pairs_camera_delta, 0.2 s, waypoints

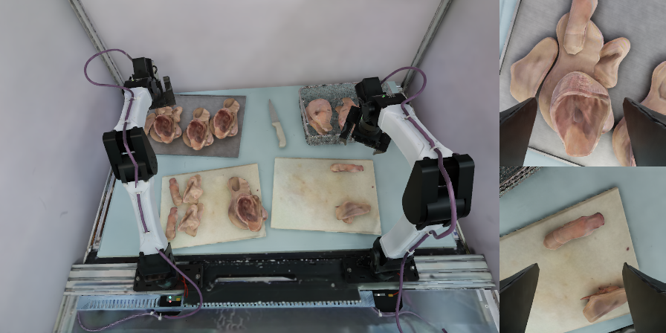R 345 -66 941, 25 15 96, 89 36 -29, 83. L -336 -224 1123, -15 -13 98, 96 -24 11, 83. Camera 931, -6 -53 -85

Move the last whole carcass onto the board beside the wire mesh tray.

R: position x=+0 y=+0 z=+0 grip=+1 | L: position x=+1 y=+17 z=+18 rotation rx=-3.2 ry=+0.1 rz=-0.9 grip=+1
